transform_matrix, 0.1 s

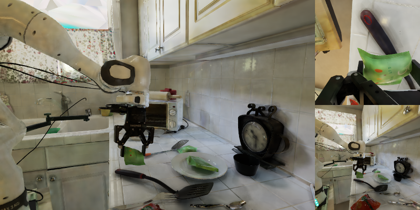R 374 -197 87, -21 -16 -96, 96 -19 -18, 72. Camera 113 -726 350, 56 81 -15, 82 -57 -2
matrix: 0.155 0.965 -0.214 0.374 0.969 -0.191 -0.159 -0.197 -0.194 -0.182 -0.964 0.087; gripper: 0.072

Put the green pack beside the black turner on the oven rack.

matrix: -0.164 0.983 -0.078 0.404 0.985 0.168 0.040 -0.162 0.052 -0.070 -0.996 0.104
